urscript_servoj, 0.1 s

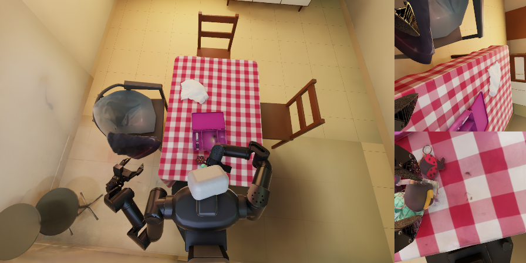R joints -64 -30 89 -109 54 -77 67, 241 -72 43, 0 1 -100, -93 36 0, 59. L joints 32 8 60 -140 1 45 -77, 273 442 204, 75 -32 -57, -38 -92 1, 92. Camera 74 45 1368, 33 -1 -94, -1 -100 1
servoj([-1.1096, -0.5152, 1.5563, -1.8968, 0.9403, -1.3512, 1.1732]) # right
rq_move(93) # right
servoj([0.5599, 0.1396, 1.0399, -2.4356, 0.0124, 0.7916, -1.3364]) # left
rq_move(0) # left

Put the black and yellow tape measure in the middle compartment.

servoj([-1.1105, -0.5152, 1.5565, -1.8968, 0.9403, -1.3512, 1.1725]) # right
rq_move(179) # right
